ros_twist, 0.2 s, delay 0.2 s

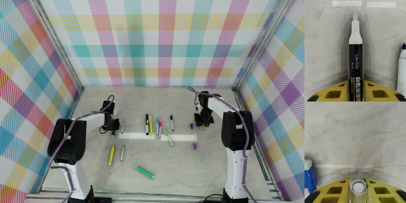R 424 -261 15, -2 1 -100, 1 -100 -1, 13. L 413 265 14, 34 -1 -94, 0 -100 1, 14. Camera -80 4 868, 63 3 -77, 3 -100 -2

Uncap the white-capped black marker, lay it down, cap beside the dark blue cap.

right_twist: {linear: {x: -0.001, y: 0.003, z: -0.002}, angular: {x: 0.00, y: 0.00, z: 0.00}}
right_gripper: {position: 0.000}
left_twist: {linear: {x: 0.000, y: 0.004, z: 0.001}, angular: {x: 0.01, y: 0.00, z: 0.00}}
left_gripper: {position: 0.000}
